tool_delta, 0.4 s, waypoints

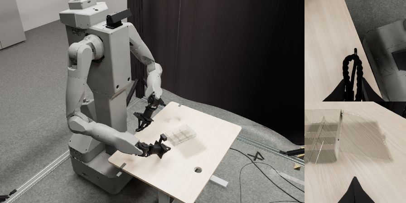R 107 1273 1329, 79 40 46, 50 0 -86, 0. L -78 1265 1527, -43 85 -32, -58 1 81, 22. Camera 1323, 0 56 83, 100 0 0

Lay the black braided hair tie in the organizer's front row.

R500500500 L479466463500500501478
